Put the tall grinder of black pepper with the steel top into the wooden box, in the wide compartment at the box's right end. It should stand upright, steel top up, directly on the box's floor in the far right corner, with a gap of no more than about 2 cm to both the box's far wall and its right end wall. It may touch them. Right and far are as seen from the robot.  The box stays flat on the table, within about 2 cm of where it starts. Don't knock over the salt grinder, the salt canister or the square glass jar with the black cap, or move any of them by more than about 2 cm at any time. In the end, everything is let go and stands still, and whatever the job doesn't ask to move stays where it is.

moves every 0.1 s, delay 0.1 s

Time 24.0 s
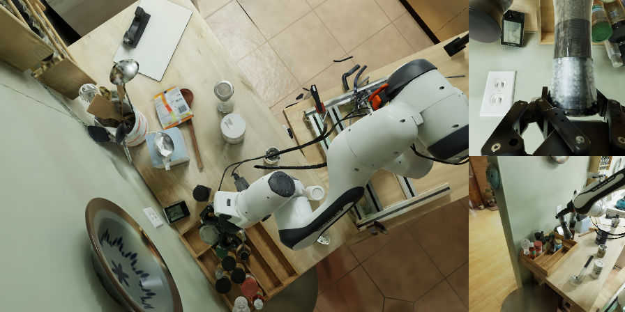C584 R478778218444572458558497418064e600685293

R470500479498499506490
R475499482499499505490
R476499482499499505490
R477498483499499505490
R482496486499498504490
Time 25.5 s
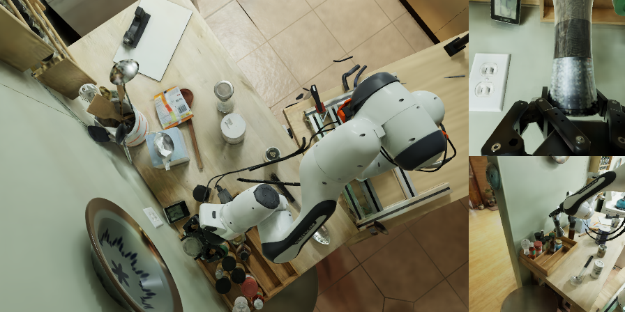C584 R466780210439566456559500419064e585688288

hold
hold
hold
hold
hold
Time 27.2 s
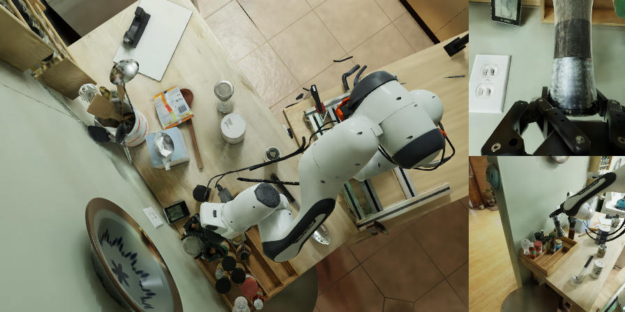C584 R467781210438565456559501419064e583689289

R503525497497500502490
R501524497497499502490
R499520496497499502490
R497517497497499502490
R497514497498499502490
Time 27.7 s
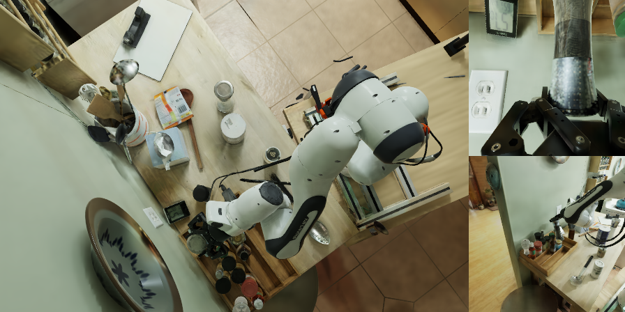C584 R468790210437562454558500419064e576693292

R496512498
R496508498
R496504498
R496501498
R496499498
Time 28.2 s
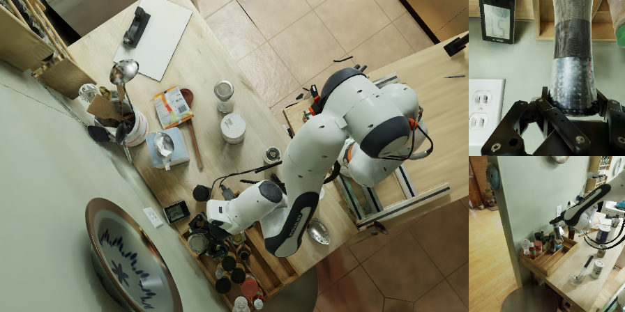C584 R469793210437561453559498419064e571696295

R496499499
R496499499
R496499499
R496498499
R496498499
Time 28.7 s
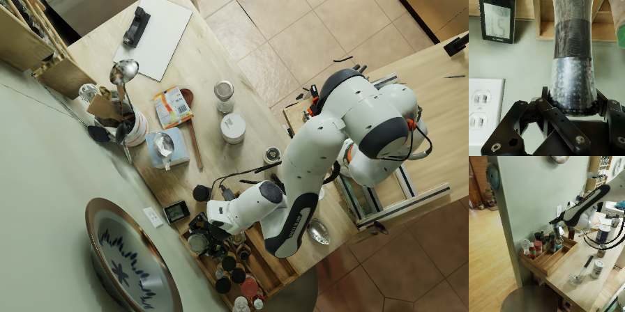C584 R468794210436561453559500419064e570696294

R498498500
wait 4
R502501501
R503502502501500498490
R506504504503500496490
R509505506504500494490
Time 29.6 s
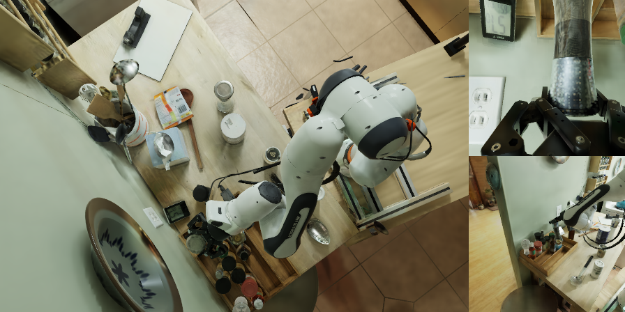C584 R468793209436561453559500419064e570696294

R513506510507500491490
R516506514509501489490
R520508518511502487490
R522509521512503486490
R524512523513504485490
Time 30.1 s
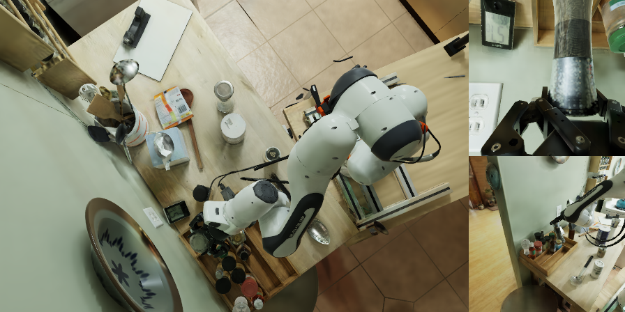C584 R471794211444569454562498422064e577692292

R525516524514505485490
R521521522512505487490
R519526521512506488490
R518529519510506488490
R517527518509505488490
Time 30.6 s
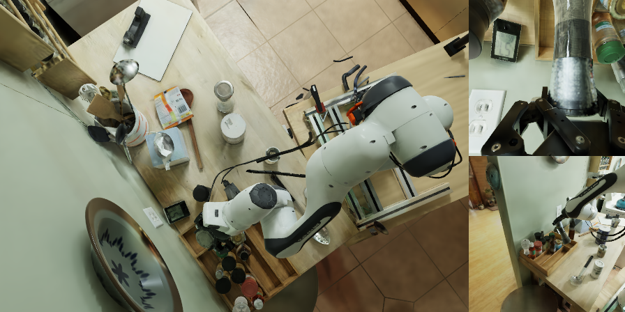C584 R476793214453579462562500422064e590686285

R515526516507505490490
R514525515506505491490
R514524514506504490490
R515525513506504490490
R514524513505504491490
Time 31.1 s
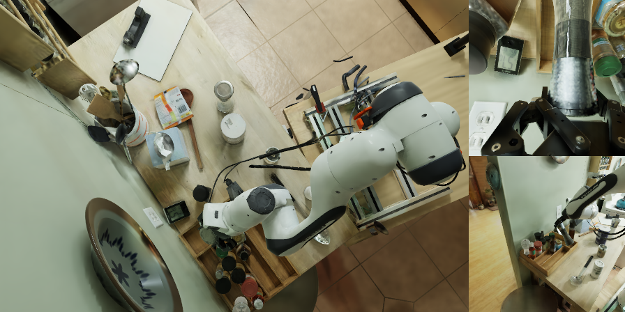C584 R479796217458585468562501421064e593686281

R513523512505505492490
R511521511504504493490
R510521510503504493490
R509522509503504494490
R509522509502504494490
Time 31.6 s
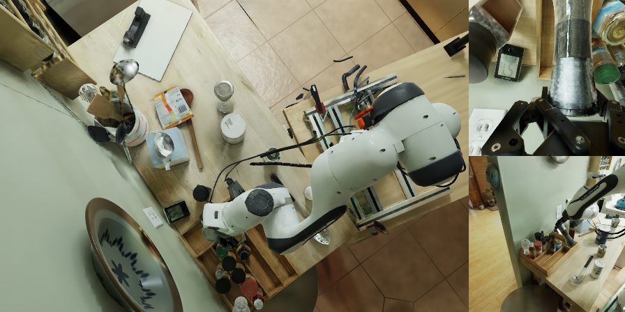C584 R480798218460587470562501421064e593685281

R500500500500500500490
R500500500
hold
R504505502
R506509503500501497490
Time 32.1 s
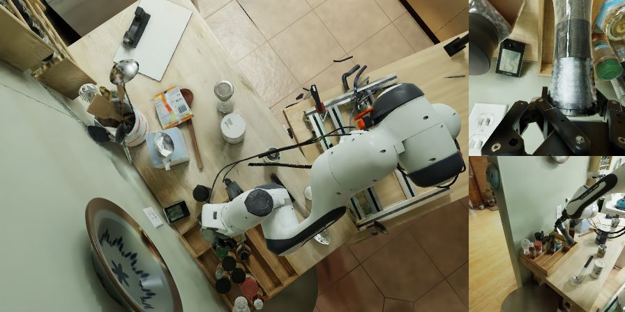C584 R479797218459586469562502422064e593685280

R507510504501502497490
R507510504501502497490
R507510504501502497490
R505508503500502497490
R503505502
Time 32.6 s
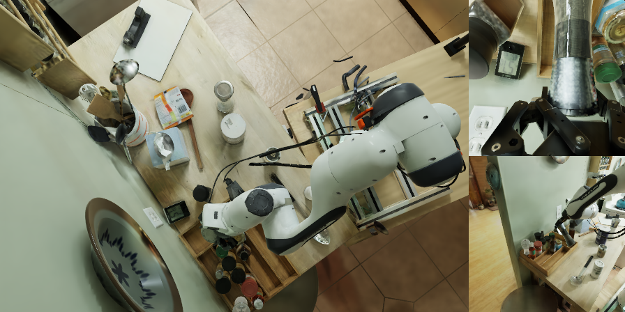C584 R480798218460586470562502422064e593685280

R501502502
hold
hold
hold
hold
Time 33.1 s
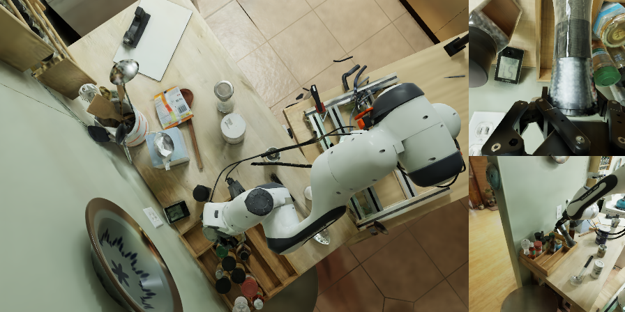C584 R481799219461587470561500421064e593685281

hold
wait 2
R498497498500501502490
R496494498499502503490
R495489498495502507490
R494484498492502512490
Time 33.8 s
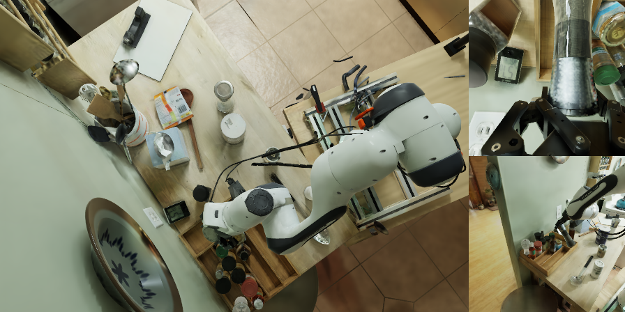C584 R480798218460587470560500420064e593685281

R497483499489502515490
R504485499488499517490
R509491500488498515490
R512496501489497513490
R512503500492496509490
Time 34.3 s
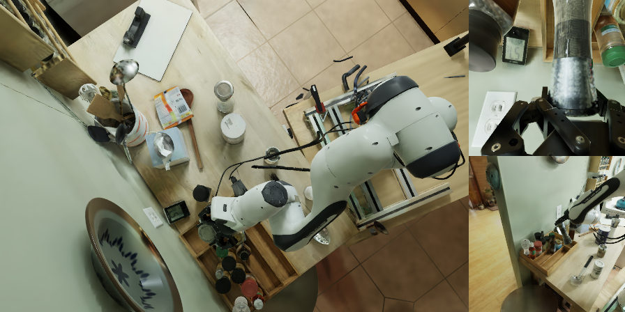C584 R477793219444575464556502417064e591686285

R511508499494496506490
R509509497496496504490
R507509497498496504490
R505505497499496504490
R504503497500496503490
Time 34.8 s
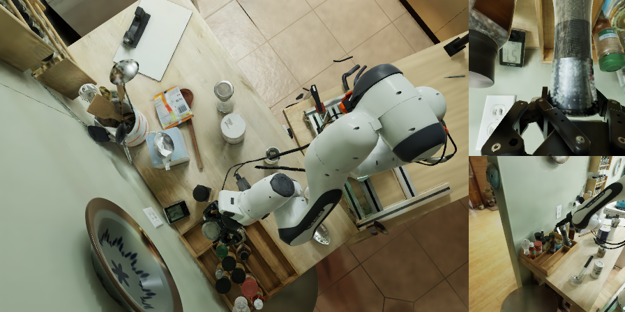C584 R480795220441570459556499417064e586688293

R504503498500497503490
R504503498501497503490
R505503498501497503490
R505503498501497502490
R504503499501497502490
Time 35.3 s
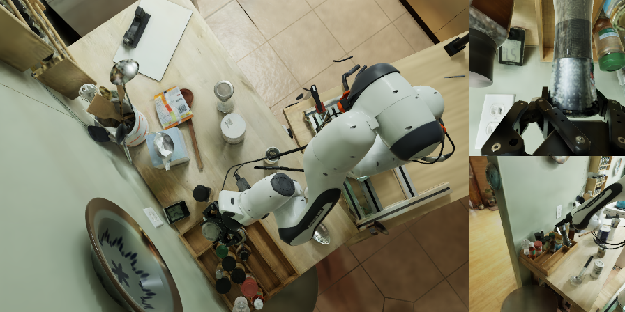C584 R480795219441569458557500418064e585689293

R504503500
R503503501
R502503502
R502504502
R502504502
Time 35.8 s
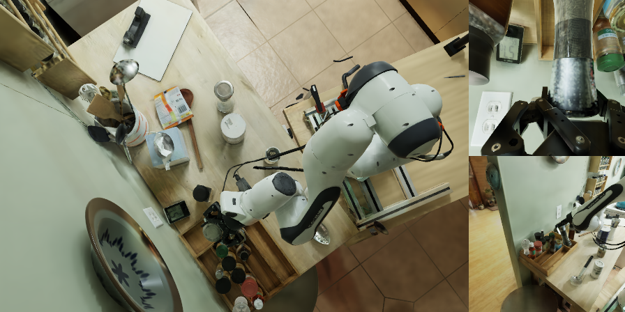C584 R480795218440568457559501419064e584689295

R502504502
R502504502
R502504502
R502504503
R503504504
R507503507501500498490
R510502509502500497490
R515501513503500496490
R517500514504501494490
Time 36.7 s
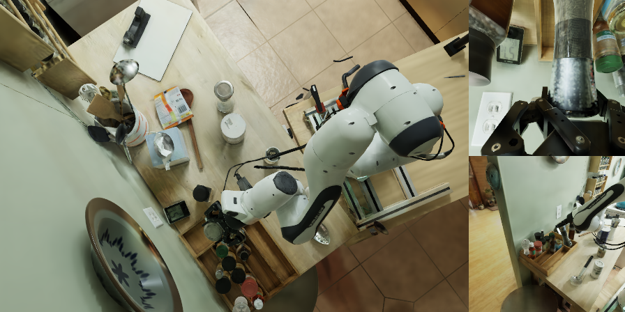C584 R482795219441568457559501419064e586689295

R518499516505501493490
R517498517506501492490
R518498518507501491490
R519500519508502490490
R520502519509502489490
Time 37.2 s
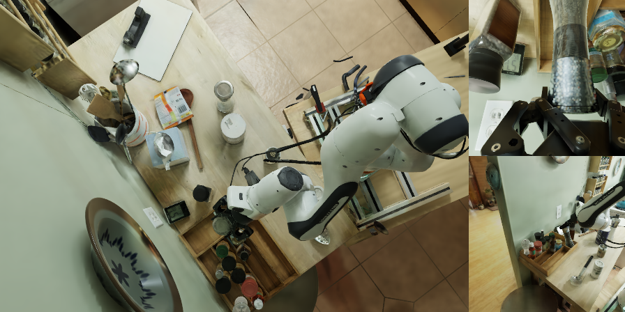C584 R489795224447575461560500420064e597686296

R520503519509502488490
R519505518508503487490
R519506517508503487490
R518506516507504488490
R517506514506504488490
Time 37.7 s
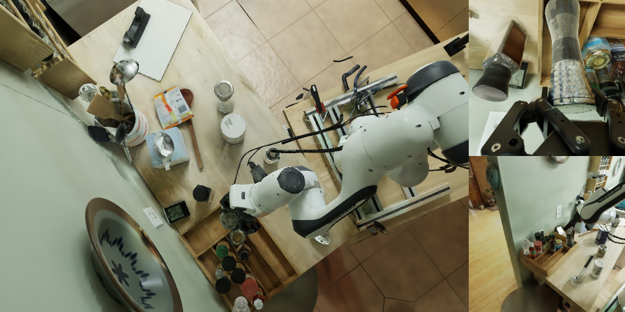C584 R496795230456584469561502421064e611684291

R514506511505504490490
R511506508504504491490
R507506505502504493490
R505505502502504494490
R504505501501504495490
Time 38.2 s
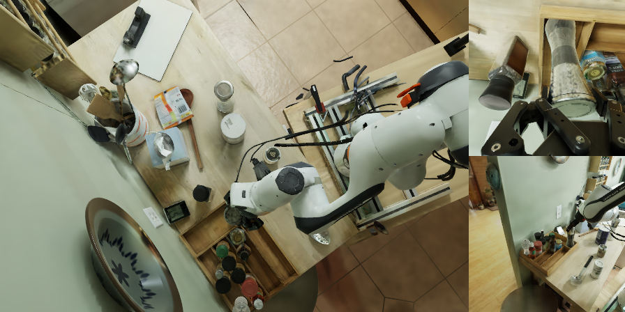C584 R500795233462588473561502421064e616684291

R503505501501504495490
R503505500501504495490
R503505500501503496490
R502505499501502497490
R502504498501501497490
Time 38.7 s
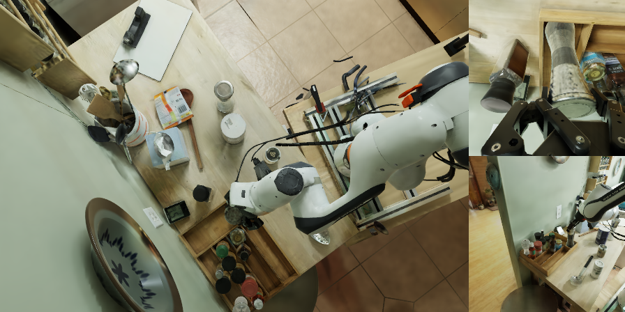C584 R500795234463589474560501420064e616684291

R502504498
R501504498
R501504498
R501504498
R501504498
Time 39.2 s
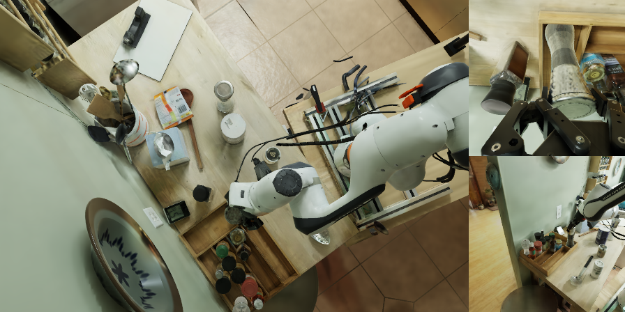C584 R500795234464590475559501419064e616684290

R501504498
R497497495500500500490
R494490492
R482486484498500502490
R470482477497500504490
R457481471495500506490
R448480464494500507490
R443482462494500508490
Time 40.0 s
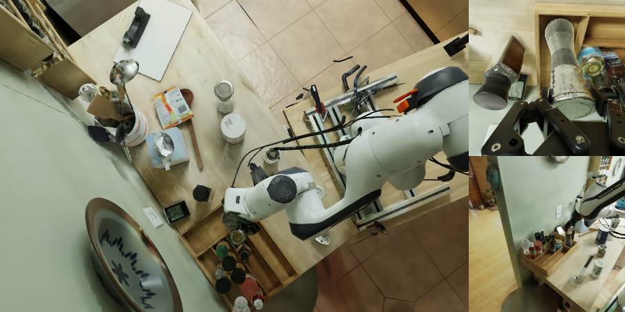C584 R497794229466590474558499419064e612684287

R440484464495499508490
R441487468497499508490
R443487469497499507490
R447488471498499507490
R450488473498498507490
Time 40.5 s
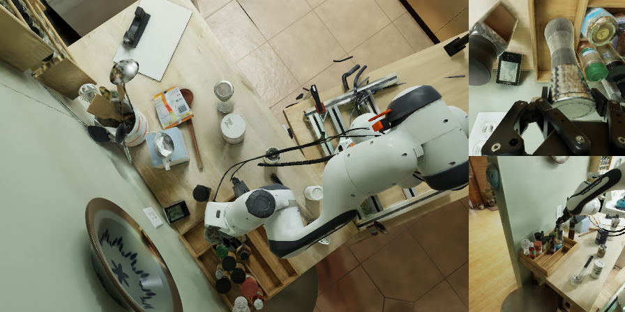C584 R483794218464589471557497418064e599684278

R455490477499498507490
R458491480499498507490
R464494484499498506490
R469497488499498506490
R476501493499498505490
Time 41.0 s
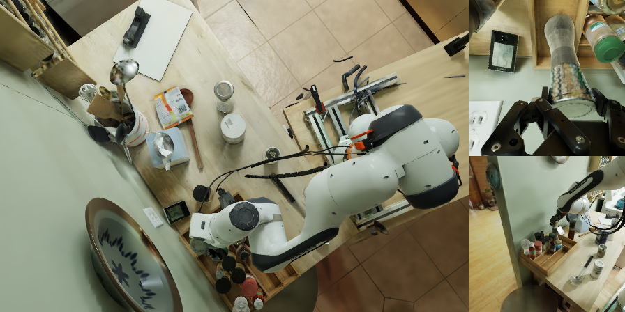C584 R473795211463588471558497418064e591687269

R481504496500498505490
R485504498500499505490
R488505500501499504490
R489505501501499504490
R490505501501499504490
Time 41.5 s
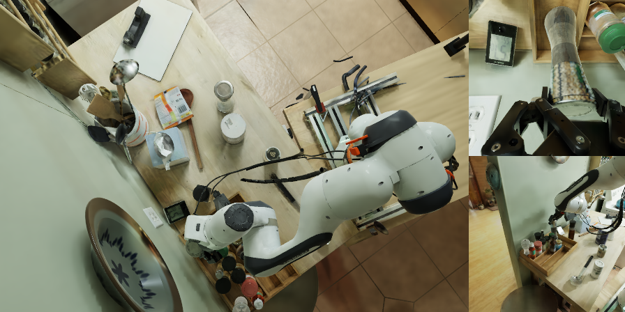C584 R470795209462587469558496418064e589688267

R491505501501499504490
R491505502502498504490
R491505502502498504490
R492505502502498504490
R492501502502498504490
R492497502502499504490
R491494502501499505490
R491491502500499505490
R490491501499499507490
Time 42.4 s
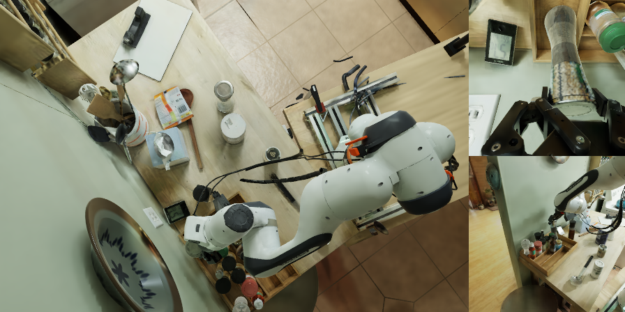C584 R470795209462587469558497419064e589688267

R489490501498499508490
R489490500497500510490
R488491499496500511490
R489491500497500511490
R490492501497500510490
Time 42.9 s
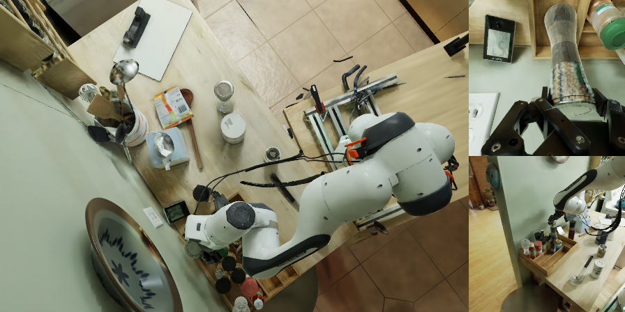C584 R469795208459585466558496419064e589688266

R491492502498500509490
R492493503499500508490
R493493503500500507490
R493493504500500506490
R493493504501500506490
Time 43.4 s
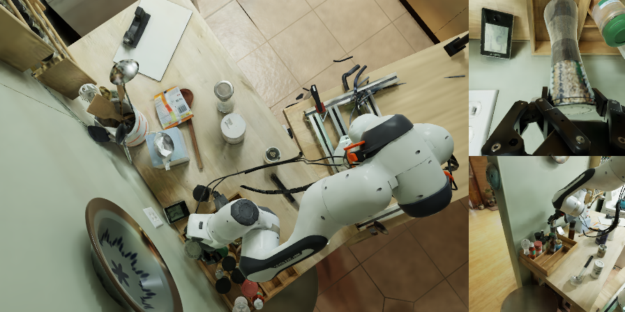C584 R468795207456582464559496419064e588688265

R493493504501500505490
R493493504501500505490
R494493505501500504490
R495494505500500503490
R497494503
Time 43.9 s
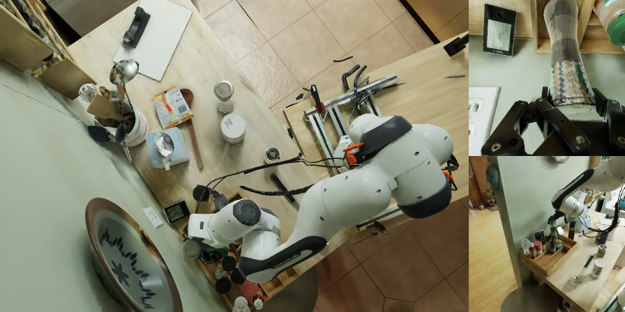C584 R467795208453581465559498419064e588689264

R498495501
R499495500
R500495499
R500496499
R500496499
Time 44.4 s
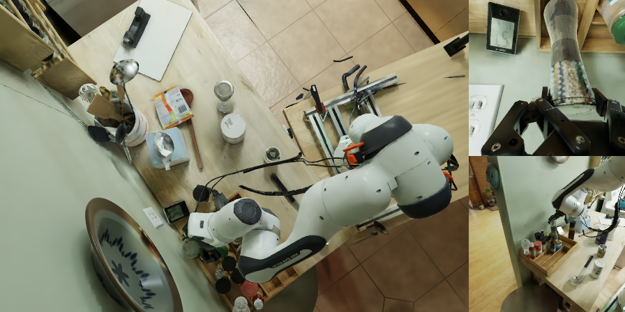C584 R466794208452580465559499419064e588689265

R500498499
hold
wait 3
R500501500
R500500499499499500490
R500500499499498501490
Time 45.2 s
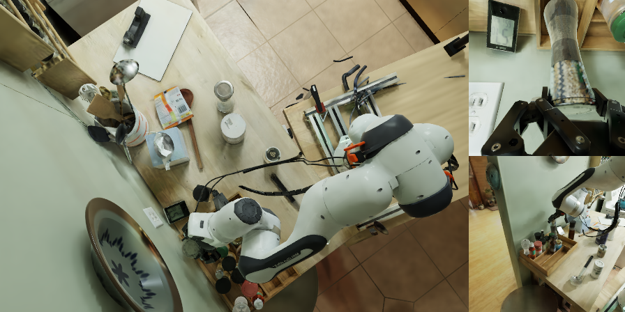C584 R466793208452580464559499419064e589688265

R500499499498497502490
R499499498498497503490
R499499498498497503490
R499499498498497503490
R499499498498497503490
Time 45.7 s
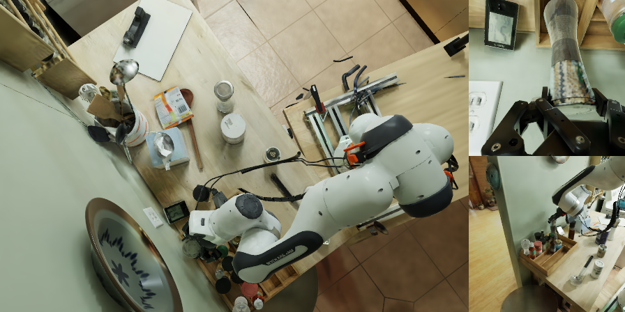C584 R466793208451578461561498421064e589688265

R498499499498497503490
R498499499498497503490
R498500499498498503490
hold
hold
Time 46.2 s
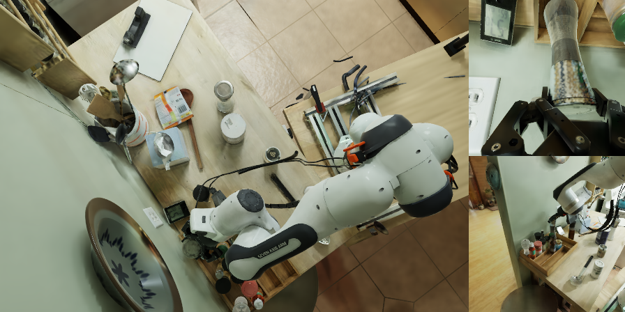C584 R466792208450575456564498423064e588688265

R498501500
R499502500
R499502501
R499502501
R499502501
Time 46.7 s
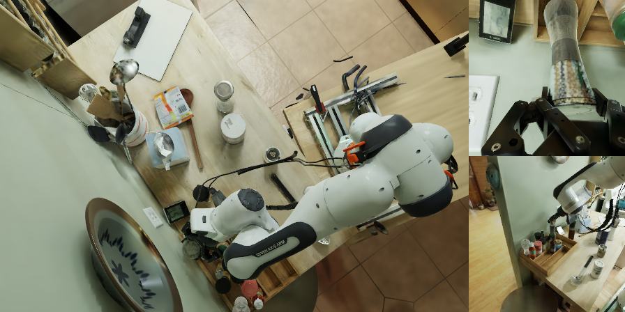C584 R466792207450574456564498423064e588688265

R499502501
R499502501
hold
hold
hold
hold
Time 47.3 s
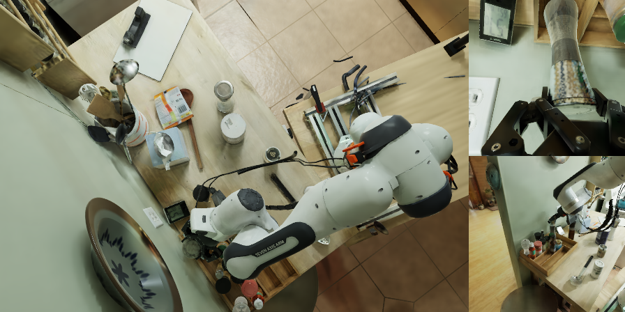C584 R466792208450574456564498423064e588689265

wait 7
R500502500
R500505500
R500507500
R500508500
R500507500
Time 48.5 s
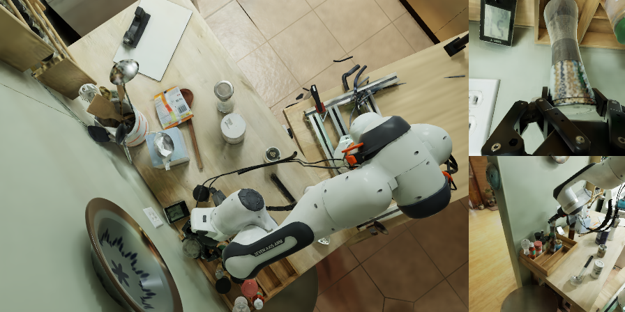C584 R466794208449574456564498423064e588689264

R499505500
R499503500
R499502500
R499502501
R499502501
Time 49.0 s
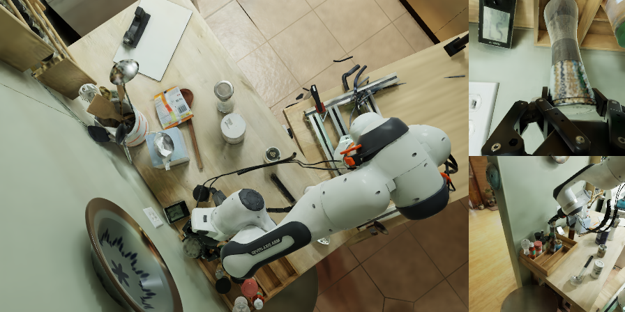C584 R466795208449574456564498423064e587689264

R499502501
R499502501
R500502501
R500502500
R500502500
R500502500
R500502500
R501502500
R501502500
R501502501
R501502501
R501502501
R501502501
R501502501
R501502501
R501502501
R501502501
R501502501
R501502500
R501502500
R501502500
R501502500
R501502500
R501502500500499500524
R501502501500499500524
R501502501500500499524
R500500500500500499518
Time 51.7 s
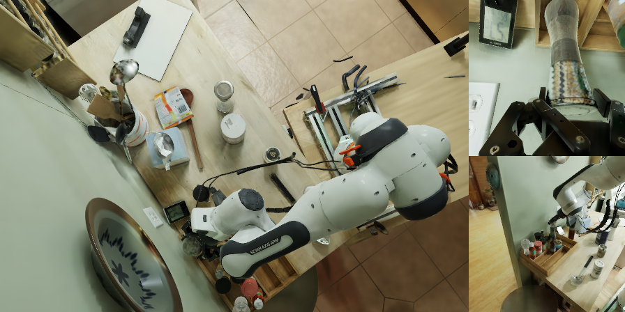C584 R466796208449574457564499423073e586689263

R501495497499500500510
R500491496
R500491497
R500491497
R501493498
